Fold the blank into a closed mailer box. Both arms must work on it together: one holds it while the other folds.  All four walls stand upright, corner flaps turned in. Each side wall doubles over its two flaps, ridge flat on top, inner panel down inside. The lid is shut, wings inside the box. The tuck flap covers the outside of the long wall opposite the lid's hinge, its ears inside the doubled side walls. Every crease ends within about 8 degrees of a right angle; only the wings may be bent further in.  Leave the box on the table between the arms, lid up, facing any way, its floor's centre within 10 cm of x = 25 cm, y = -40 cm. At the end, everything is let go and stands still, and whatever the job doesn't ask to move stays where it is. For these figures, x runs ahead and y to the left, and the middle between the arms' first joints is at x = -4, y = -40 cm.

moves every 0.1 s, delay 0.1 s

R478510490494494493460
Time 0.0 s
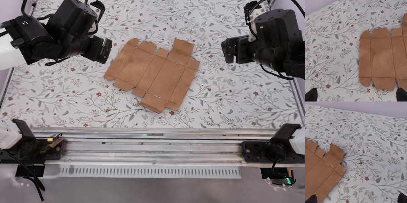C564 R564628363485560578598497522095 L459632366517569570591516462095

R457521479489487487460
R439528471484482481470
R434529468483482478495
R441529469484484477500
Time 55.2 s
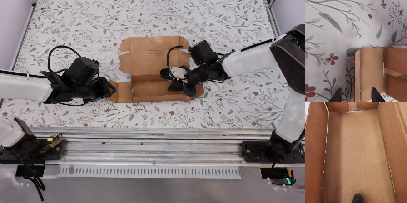C564 R517688355430571497497501600000 L464684350546579540585447506036

R502504500 L502499510505496499500
R502504500 L500498509504496500500
R502504500 L499500508503496501500
R502504500 L497501507503496502500
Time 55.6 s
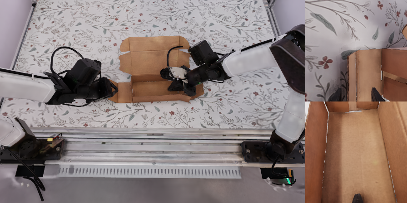C564 R517688355430571497497501600000 L466684351548577542584446505036

R502504500 L498502506503497502500
R502504500 L499501504502498501500
R502504500
R502504500
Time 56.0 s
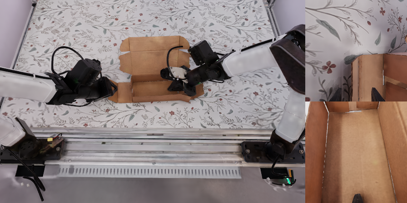C564 R517688355430571497497501600000 L465685352545577545584447506036

R502504500
R502504500
R502504500
R502504500 L500500498499500500464
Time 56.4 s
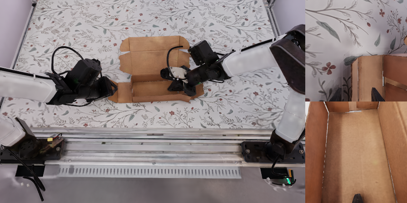C564 R517688355430571497497501600000 L465684353545577546584447506036

R502504500 L499500497499500500464
R502504500 L499500497499500500480
R502504500 L500500498
R502504500 L500500498
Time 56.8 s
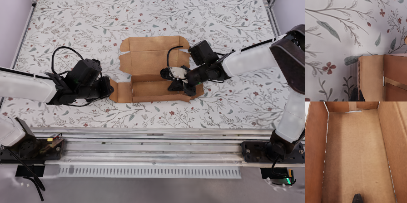C564 R517688355430571497497501600000 L465684352545577546584447507001

R502504500 L500500498
R502504500 L500500498
R502504500 L500500498
R502504500 L500496498500500503500
R502504500 L501493498500500506500
R502504500 L502488499499500510500
R502504500 L504483501499501513500
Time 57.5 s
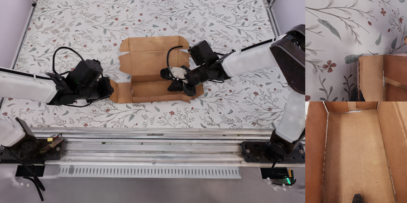C564 R517688355430571497497501600000 L465684352542578546586449507001

R502504500 L506480501499501516500
R502504501 L509477501499501518500
R502504501 L512477501499501519500
R502504500 L512481501499501522500
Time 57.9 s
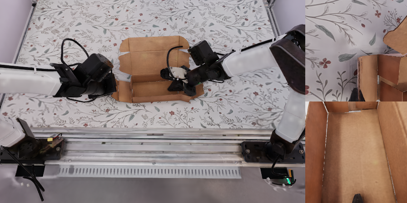C564 R517688355430571497497501600000 L468678352532583545592461508001

R502504501 L508488500499501525500
R502504501 L505492500498501527500
R502504500 L504493500498501527500
R502504500 L504494500499501526500
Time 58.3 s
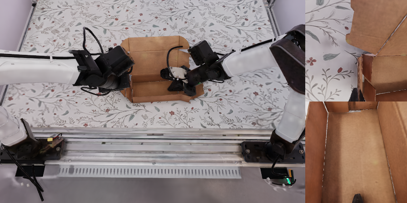C564 R517688355430571497497501600000 L476672353518588544597477508001

R502504500 L498497499499500521500
R502504500 L495498499499500520500
R502504500 L494498499499500519500
R502504500 L498497499499501518500
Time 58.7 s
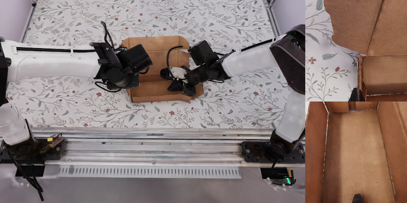C564 R517688355430571497497501600000 L480671353504590542599492508001

R502504500 L497499499499501514500
R502504500 L495499499499501513500
R502504500 L497499499499501512500
R502504500 L500499500500501512500
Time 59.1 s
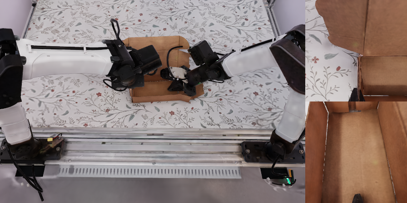C564 R517688355430571497497501600000 L481670354495591542600502508001

R502504501 L500499499500501512500
R502504500 L501500499500501511500
R502504500 L500500499500501508500
R502504500 L499500499500501506500
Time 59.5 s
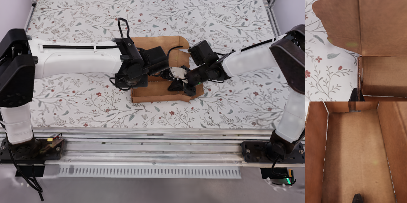C564 R517688355430571497497501600000 L482670354488590541599510508001

R502504501 L498501499500501505500
R502504500 L498501499500501504500
R502504500 L498501500500501504500
R502504500 L499501500500501504500
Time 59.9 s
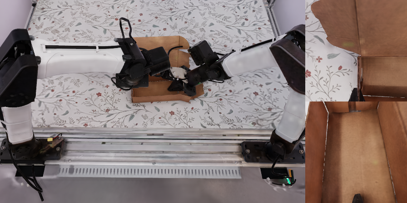C564 R517688355430571497497501600000 L482670354487590541599511508001

R502504500 L499501500500501504500
R502504500
R502504500 L497501499
R502504500 L498501500
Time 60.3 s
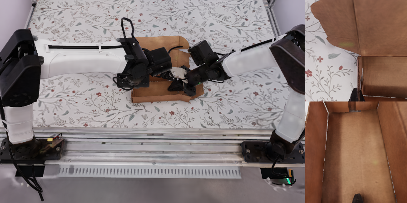C564 R517688355430571497497501600000 L483670354485590541599513508001

R502504500
R502504500
R503504500
R502504500
R502504500
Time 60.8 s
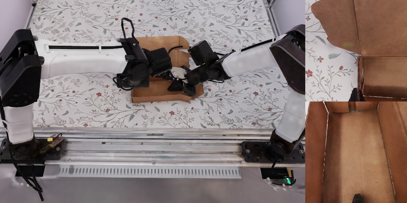C564 R517688355430571497497501600000 L482670354485590541599514508001

R502504500
R502504500
R503504500
R502504500
R502504500 L498500499499500500540
R502504500 L498500499499500500540
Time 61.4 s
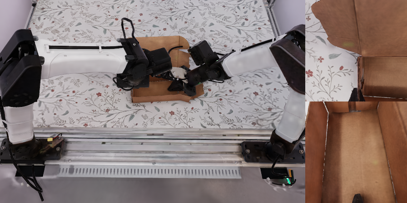C564 R517688355430571497497501600000 L482670354484590542599514507005

R502504501 L499497500500500483536
R502504501 L499492501501499465508
R502504500 L509486502502498457500
R502504500 L532469510504498450500
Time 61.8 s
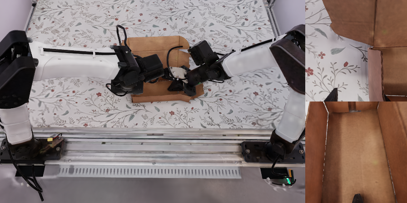C564 R517688355430571497497501600000 L476675350490592539599509505046

R502504500 L553465516506498450500
R502504500 L551476512504499454500
R502504501 L542485510502499459500
R502504500 L539484511502498460500
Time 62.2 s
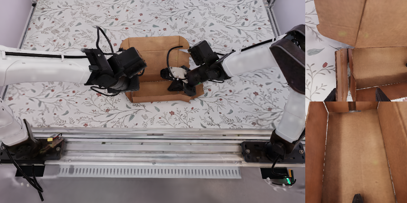C564 R517688355430571497497501600000 L483672350522588542596474505046

R502504500 L538482512503497464500
R502504500 L538483512503497467500
R502504501 L534485512503497474500
R502504500 L531488512502498478500
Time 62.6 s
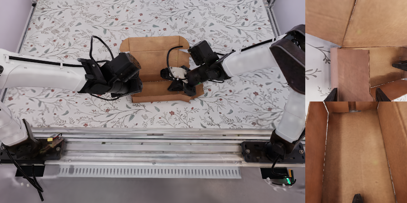C564 R517688355430571497497501600000 L487675351537582543590456505046

R502504500 L531489511502499480500
R502504500 L531491511502499481500
R502504500 L531488510502499481500
R502504500 L531483509502500481500
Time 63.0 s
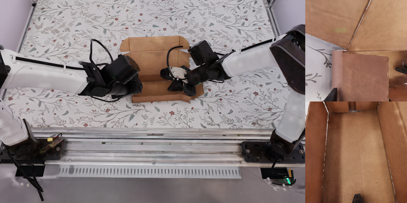C564 R517688355430571497497501600000 L487678352538581545589455507047

R502504500 L523476508501500488500
R502504500 L515471507500501495500
R502504500 L504472507500501507500
R502504500 L493474506500500518500
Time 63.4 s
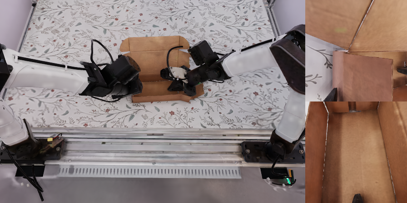C564 R517688355430571497497501600000 L487678352536582544590457507047

R502504500 L487484505500500530500
R502504500 L480499503499500541500
R502504500 L481510501499499534500
R502504500 L480515500499499524500
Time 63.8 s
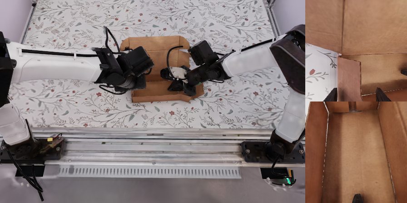C564 R518688355430571497497501600000 L488673354515589543598481506047

R502504500 L479516499499498514500
R502504500 L483519500498497509500
R502504500 L490522500498497506500
R502504500 L496523501498497503500
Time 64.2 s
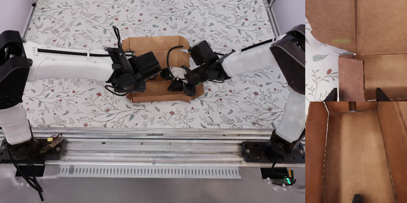C564 R518688355430571497497501600000 L483677353500590543600498505047

R502504500 L498517502
R502504500 L501513504500498499500
R502504500 L503508504501498497500
R502504500 L505504505501498497500
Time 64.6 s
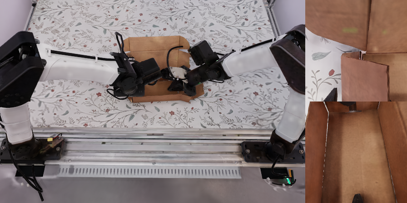C564 R518688355430571497497501600000 L481683352495591541600503505047

R502504500 L504501505502498496500
R502504500 L505499505502498496500
R502504500 L505499505502498496500
R502504500 L504499504501498497500
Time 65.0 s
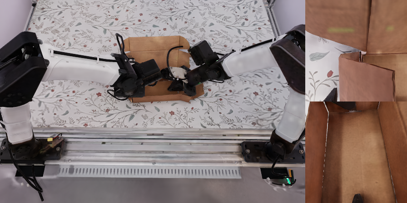C564 R518688355430571497497501600000 L481684352495591541600503505047

R502504500 L503499504501498497500
R502504500 L502499503501498498500
R502504500 L501499503
R502504500
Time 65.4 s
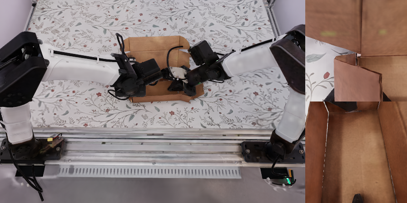C564 R518688355430571497497501600000 L482684353497591542600501505047

R502504500
R502504500
R502504500
R502504500 L500488500500499499500
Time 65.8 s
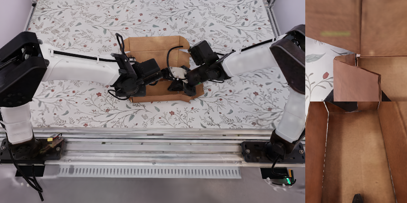C564 R518688355430571497497501600000 L483684353497591542600501506047

R502504500 L500477500500499498500
R502504500 L501465500500500494500
R502504500 L504454501501500489500
R502504500 L510447502502500480500
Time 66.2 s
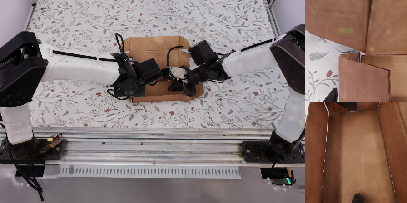C564 R518688355430571497497501600000 L482682352496591541600501507047

R502504500 L514449502501500473500
R502504500 L519462500500501467500
R502504500 L523474499500502463500
R502504500 L530485500500502462500
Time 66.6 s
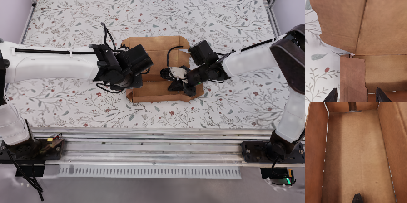C564 R518688355430571497497501600000 L483670353515588545598480508047

R502504500 L537488501501502462500
R502504500 L539489503501502466500
R502504500 L538490504502503469500
R502504500 L533492504502503477500
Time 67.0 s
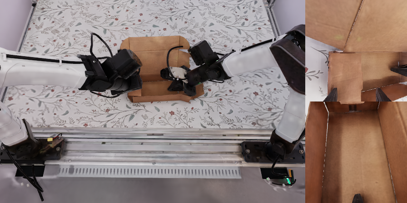C564 R518688355430571497497501600000 L488673352536582545589456508047

R502504500 L528495505502502483500
R502504500 L522499504501502488500
R502504500 L516505502501502492500
R502504500 L511504499500503494500
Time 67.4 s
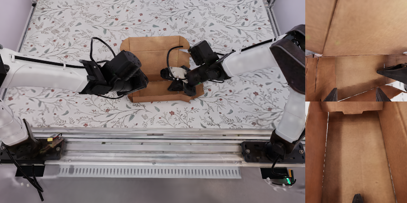C564 R518688355430571497497501600000 L493674354546575547583445508047

R502504500 L510499499500503494500
R502504500 L509495499500503494500
R502504500 L509494498500503495500
R502504500 L508496498500503496500
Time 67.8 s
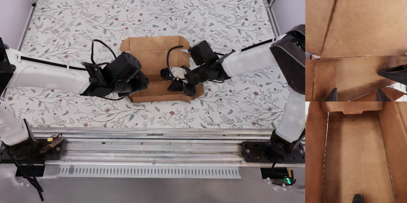C564 R518688355430571497497501600000 L493675354547574547582443508047

R502504500 L507496498499503496500
R502504500 L507496498499503496500
R502504500 L505497498500502498500
R502504500 L502498499
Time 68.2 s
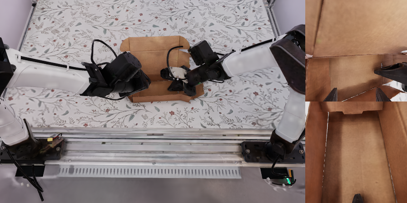C564 R518688355430571497497501600000 L495674354550573546580441506047

R502504500
R502504500
R502504500
R502504500
R502504500
R502504500
R502504500 L496494501500500503500
R502504500 L492488501500500506500
R502504500 L485485500499500514500
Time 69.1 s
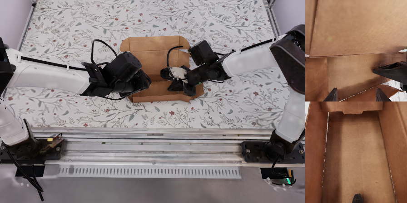C564 R518688355430571497497501600000 L495675354550574546581441506047

R502504500 L481478501500501520500
R502504500 L477478502501501528500
R502504500 L468487501501500535500
R502504500 L464501499500500540500
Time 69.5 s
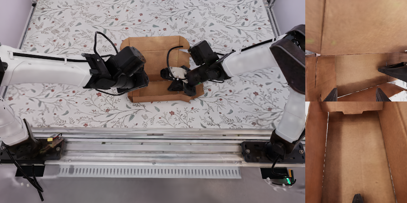C564 R518688355430571497497501600000 L492670354539581544589454507047

R502504500 L462516496498500544500
R502504500 L467525494498500538500
R502504500 L472523494498500530500
R502504500 L478516496500500520500
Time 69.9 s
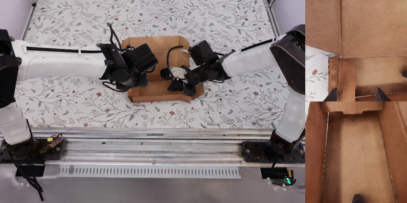C564 R518688355430571497497501600000 L487673354511590542598484508047

R502504500 L486510499501501512500
R502504500 L492509501502501508500
R502504500 L495510501502501507500
R502504500 L495514501502501507500
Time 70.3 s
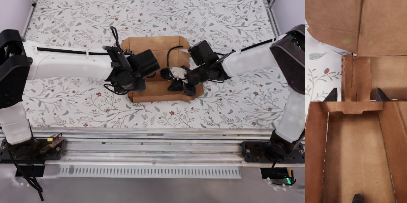C564 R517688355430571497497501600000 L484677353503591541599493508047

R502504500 L496517500502501507500
R502504500 L496517500502501506500
R502504500 L495517500502501506500
R502504500 L494513500502500506500
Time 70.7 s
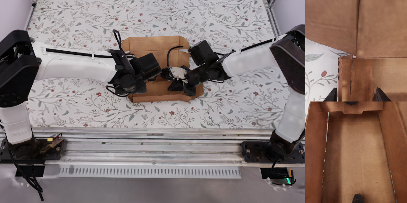C564 R517688355430571497497501600000 L484681353501591540600495508047

R502504500 L495508501502500506500
R502504500 L495505500502500505500
R502504500 L495503500502500505500
R502504500 L495502500502500504500
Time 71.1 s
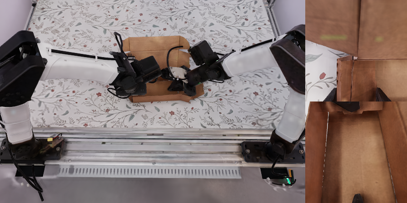C564 R517688355430571497497501600000 L484683353500591540600497508047

R502504500 L495502500502500504500
R502504500 L495502500501500504500
R502504500 L495502500500500504500
R502504500 L496501500
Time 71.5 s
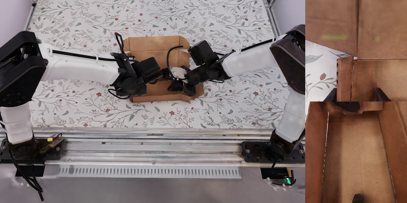C564 R517688355430571497497501600000 L483683354498591542600498507047

R502504500 L497500500
R502504500 L500497500
R502504500 L502497501
R502504500 L503496501
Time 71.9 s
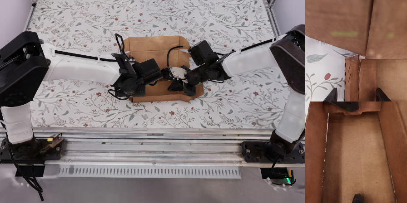C564 R517688355430571497497501600000 L482684353495591541600502508047

R502504500 L503497501
R502504500 L502498501
R502504500
R502504500
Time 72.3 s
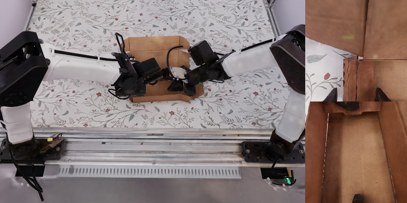C564 R517688355430571497497501600000 L482684353496591541600501508047

R502504500 L501499500500500499462
R502504500 L501499500500500499462
R502504500 L501499500500500499476
R502504500
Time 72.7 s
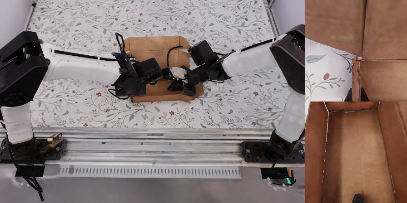C564 R517688355430571497497501600000 L482684353496591542600501507008

R502504500
R502504500
R502504500
R502504500
R502504500
R502504500
R502504500
R502504500
R502504500
R502504500
R502504500
R502504500
R502504500
R502504500
R502504500
R501499500
R500494500500500500500
R500485500
R500475500
R504462500500499494500
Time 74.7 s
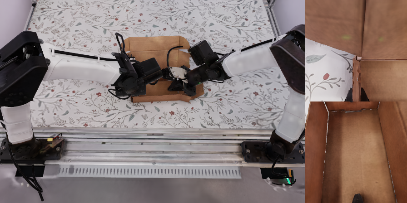C564 R518688355431572497497501600000 L482684353496591542600501507008

R506449502501498489500
R509442509504496488500
R510436517507495491500
R512439524509495497500
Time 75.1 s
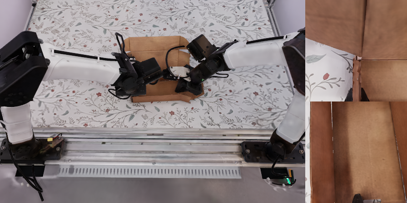C564 R525685353449585492499509600000 L483683353496591542600501507008

R513447526509495501500
R512454528509496504500
R502457527510497508500
R494457528511497510500
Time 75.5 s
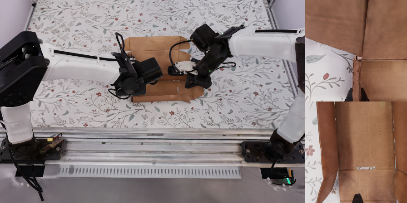C564 R535680354462592488497512599000 L483683353496591542600501507008

R489457529512497512500
R489457531513497513500
R488459533513498513500
R487460532513498513500
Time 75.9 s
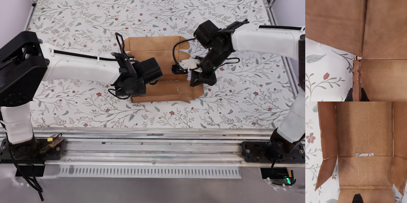C564 R538678355467593486495513599000 L482683353496591541600501507008

R486460531513498513500
R486461531513499513500
R486463531513499513500
R484464530513499514500
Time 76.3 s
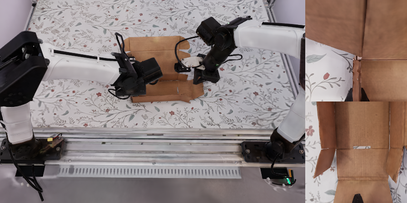C564 R541677356469594486494513599000 L482683353496591541600501507008

R481465530513499515500
R479465529513500516500
R478465529513500516500
R477465529513500516500
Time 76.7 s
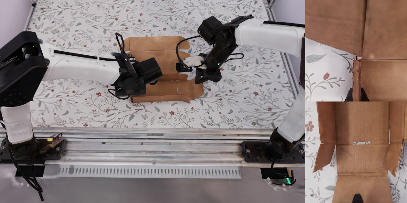C564 R542677356470594486494513599000 L482683353496591541600501507008

R477465529513500516500
R478468526512500515500
R481473519510499513500
R484482511507499510500
